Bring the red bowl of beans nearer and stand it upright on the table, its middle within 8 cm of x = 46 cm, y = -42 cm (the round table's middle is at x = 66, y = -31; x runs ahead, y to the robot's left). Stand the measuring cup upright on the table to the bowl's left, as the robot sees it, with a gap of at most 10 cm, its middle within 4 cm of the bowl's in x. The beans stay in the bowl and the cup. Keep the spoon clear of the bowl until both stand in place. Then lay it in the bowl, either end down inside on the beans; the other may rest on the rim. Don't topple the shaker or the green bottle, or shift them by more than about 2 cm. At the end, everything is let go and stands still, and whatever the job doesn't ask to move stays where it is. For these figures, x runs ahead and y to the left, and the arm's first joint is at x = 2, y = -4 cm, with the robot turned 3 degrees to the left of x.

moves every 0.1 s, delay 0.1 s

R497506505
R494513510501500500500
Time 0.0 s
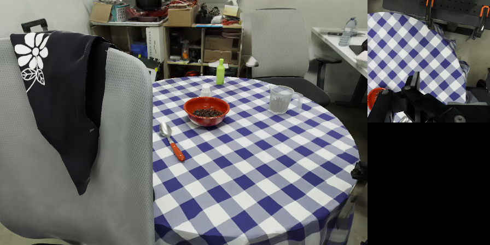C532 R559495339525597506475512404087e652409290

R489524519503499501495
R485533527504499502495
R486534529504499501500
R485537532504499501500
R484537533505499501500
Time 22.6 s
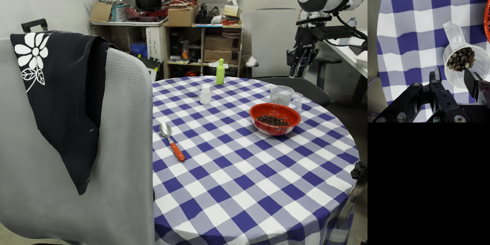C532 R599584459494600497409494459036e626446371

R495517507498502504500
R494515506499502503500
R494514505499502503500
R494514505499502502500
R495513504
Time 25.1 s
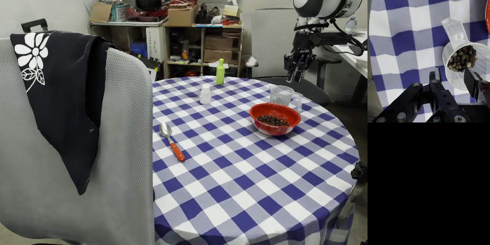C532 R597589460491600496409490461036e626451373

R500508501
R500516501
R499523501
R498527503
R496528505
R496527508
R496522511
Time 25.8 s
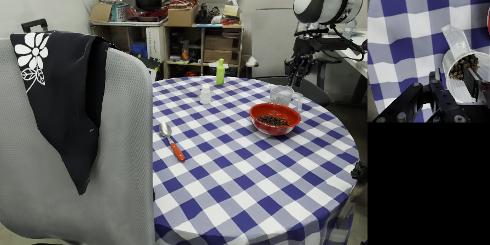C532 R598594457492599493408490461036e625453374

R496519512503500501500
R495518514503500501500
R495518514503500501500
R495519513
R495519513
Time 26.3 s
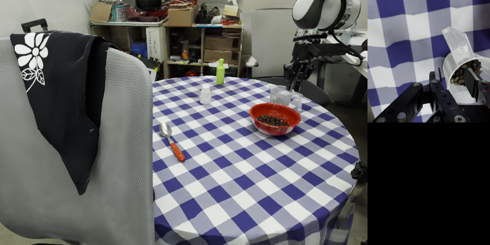C532 R598597457492599493408490461036e625455375

R496517513
R496514513
R496511514
R497510513
R497510513503500501464
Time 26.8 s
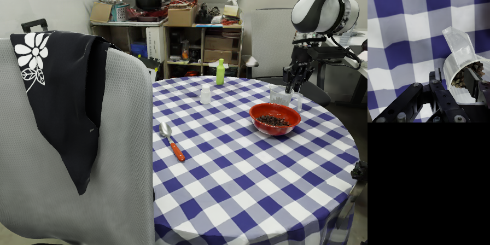C532 R597599457491599494408490461036e625456376

R497510513503500501464
R497510511502500501467
R497508508501500500476
R498504505501500500486
R499501502500500500495
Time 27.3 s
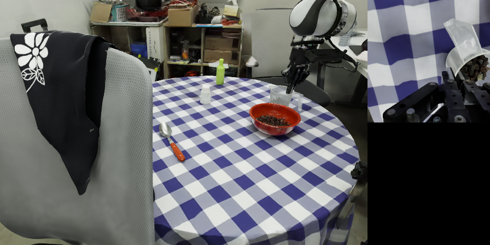C532 R597601460491599496408490461005e625459377

hold
R501501498
R501501498
R501501498
R501501498
R501501498
R501501498
R501501498
R501501498
R501501498
R501501498
R501501498
R501501498
R501501498
R501501498
R501494498
R501487498
R501470498
R501454498
R501439498
R501429496
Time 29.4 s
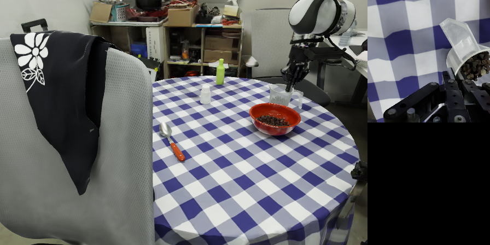C532 R596597463491600497408490461004e625457376

R501434492
R500444488
R500461485
R500474485
R499482486
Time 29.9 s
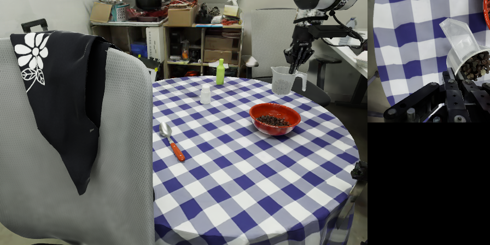C532 R597583464491600497408491462004e625448372

R499485488
R499485490
R499484492
R499486494
R500490496
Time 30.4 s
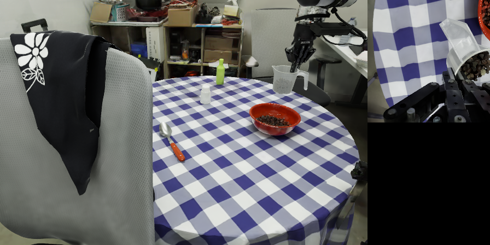C532 R597581461491600496408490462004e625446371

R500496498
hold
R500504501
R499505502
R499504503
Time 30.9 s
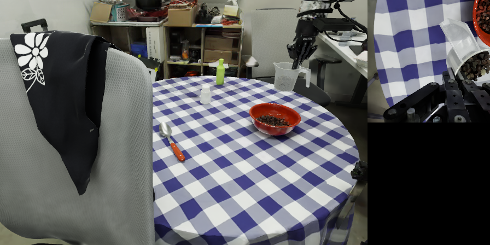C532 R597578460491599495408490462004e626443369

R499503504
R499503504
R499503504
R499503504
R499503505
R499502505
R499501505
R499501504
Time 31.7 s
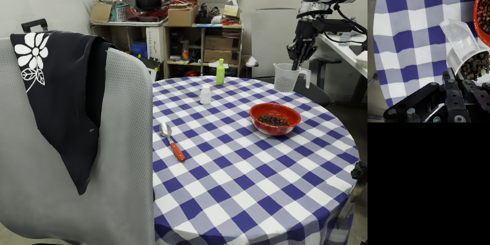C532 R597579460491599495408490461004e626444370

R499500503
hold
hold
hold
hold
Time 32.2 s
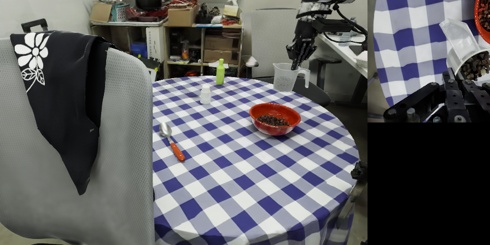C532 R597579461491599495408490461004e625444370

hold
R496500492
R492500484501501500497
R486500471501503500497
R482499458500505499497
R483496454500506499497
R483491449500507498497
R484488447500507498497
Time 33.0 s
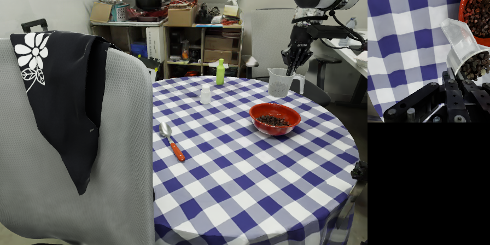C532 R590582453489599496408489463004e623442368

R485488444500508498497
R491488454500507498497
R491489453500507498497
R491489452500507498497
R488490448500507498497
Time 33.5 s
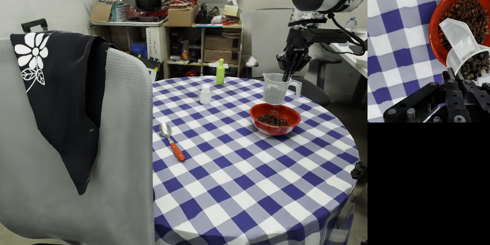C532 R582581439489599496406489469004e619436363

R492490456500506498497
R490489455501506498497
R490489454501507498497
R488489450501508499497
R492490458501507499497
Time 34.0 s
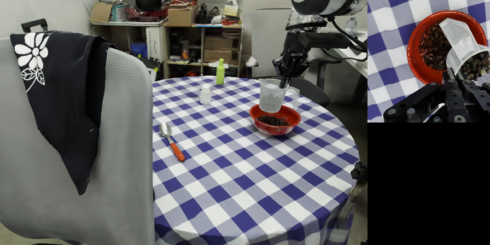C532 R574581424489599497404489475004e615431358

R492490457501507498497
R491490455500507498497
R488490451500507498497
R492490460501506499497
R492494459501507499497
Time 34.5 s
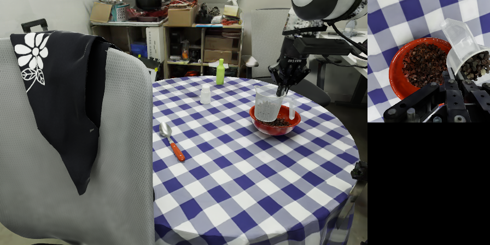C532 R567581410489599497403489480004e611427353

R492499458501508499497
R490503455501509499497
R493502463501507498497
R495510467501506498497
R497517472501505498497
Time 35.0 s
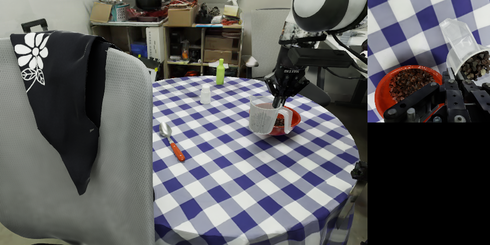C532 R561584398489599498402489486004e606427350

R499520477501505499497
R501526482501504499497
R502527488500503499497
R504526493500503499497
R503522496501503499497
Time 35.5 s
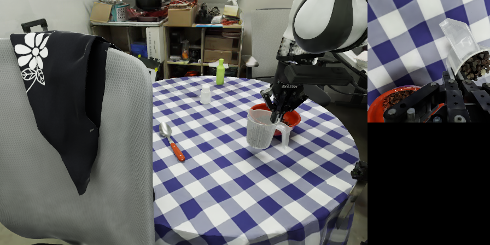C532 R559592391489599498401489488004e601430352

R502518499
R501512500
R500510501
R501509501
R501509502
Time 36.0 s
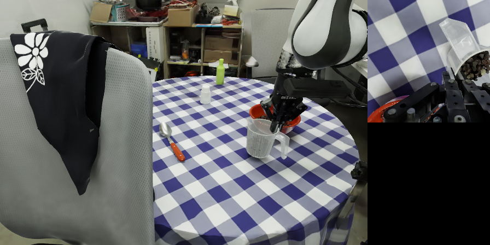C532 R559598390489599498401489489004e599435355

R502510501
R502511501
R502508501
R502505501
R502502501
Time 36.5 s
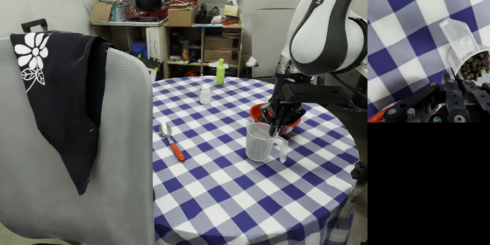C532 R559601390489599498401489489004e598437357

R502500501
hold
hold
hold
R501500500500500500533
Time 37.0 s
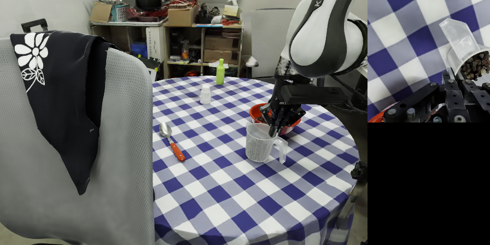C532 R559601390490599499401490490004e597438357

R501500500500500500533
R501500500500500500532
R501500500500500500522
R501500500499500500513
hold
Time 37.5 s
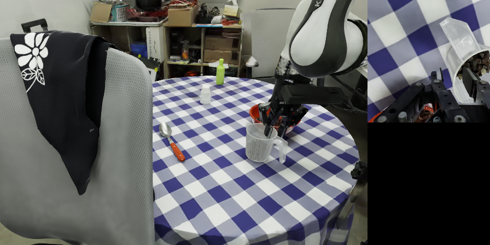C532 R560601390490599499401490490037e597438357

hold
hold
hold
hold
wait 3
R499500498
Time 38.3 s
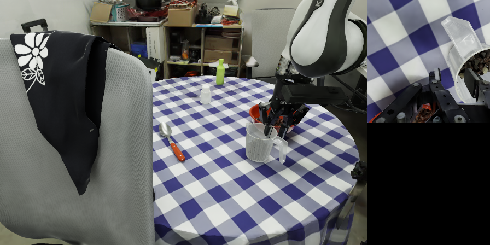C532 R560601391490599499401490491037e597438357

R498500498
R498500498
hold
hold
hold
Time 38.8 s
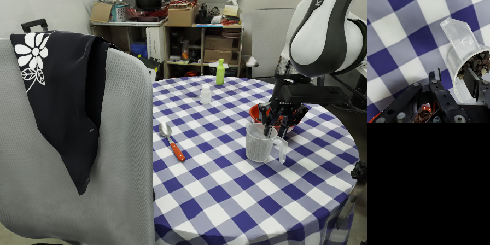C532 R560601390490599499401490490037e598437357

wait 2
R501491500
R502483500
R503463500501499499500
R505445500
R491447499501497498500
R478455498501495498500
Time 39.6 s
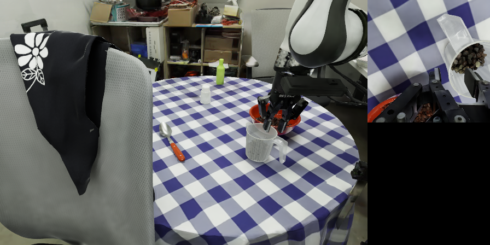C532 R559595392490599498401490490037e599434354

R465467496501494497500
R458483497501494497500
R454493501502495497500
R453500505502496497500
R465504507502497498500
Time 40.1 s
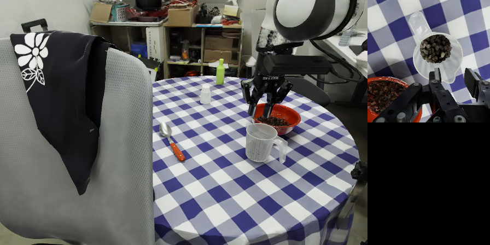C532 R543584391492600498402492482037e596428346

R465508508501497498500
R463510510501497498500
R457510511501497497500
R464509509502497498500
R460509508502497498500
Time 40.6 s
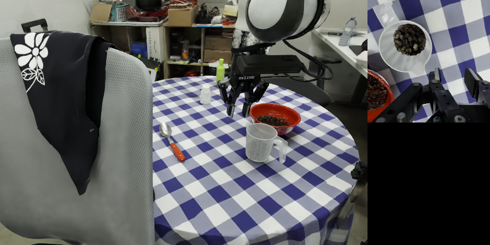C532 R530585393493600498403493479037e589433345

R458510507502496498500
R454510508502496497500
R462509508502497497500
R460510508502497497500
R458510508502496498500
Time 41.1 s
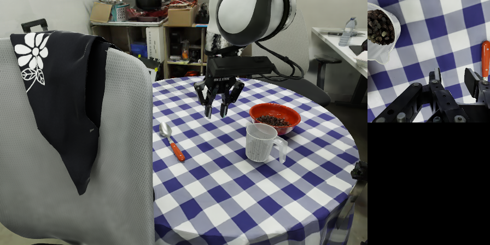C532 R516587394495600498403495474037e582439345

R453511509502496498500
R461510508502497498500
R460515508502496498500
R458520507502496497500
R455523508502495497500
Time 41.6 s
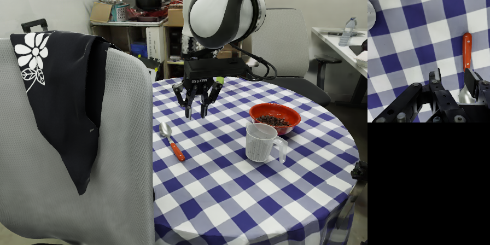C532 R504588396496600498404496471037e576446345

R462521506502496498500
R468526506502496498505
R476528505502496498505
R481529505502496498500
R483527503502496498500
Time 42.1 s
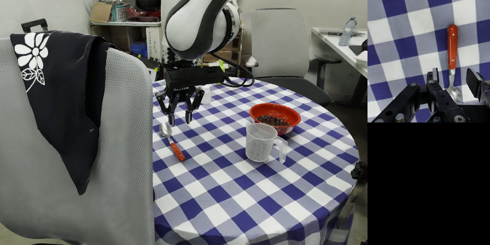C532 R493596398498600498406498467042e570457347

R485523502502496498500
R487517501502496499500
R489514501502496499500
R492513500502496499500
R494513499502496499500
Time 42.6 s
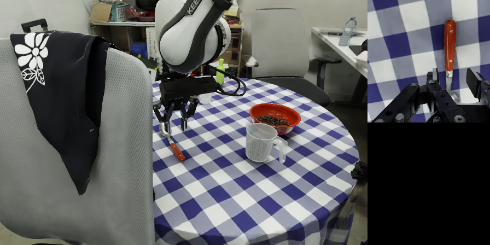C532 R490601399499600498406498465042e568464348

R495514498502496499500
R495514498502496499500
R495511498502496499500
R495508499502496499500
R495506499502496499500
